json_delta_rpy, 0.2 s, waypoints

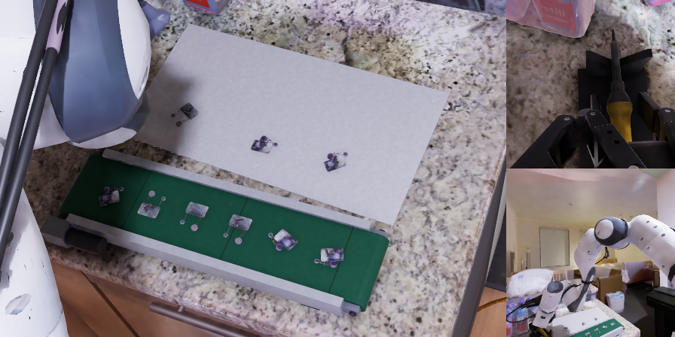R 677 215 42, 56 3 -83, 5 -100 0, 42. Camera 9 -204 863, 51 19 -84, 10 -98 -16

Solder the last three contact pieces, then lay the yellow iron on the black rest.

{"arm": {"position": {"x": -2.5, "y": -0.4, "z": 4.0}, "rotation": {"roll": 0.2, "pitch": 0.4, "yaw": 0.0}, "grip": 0.53}}
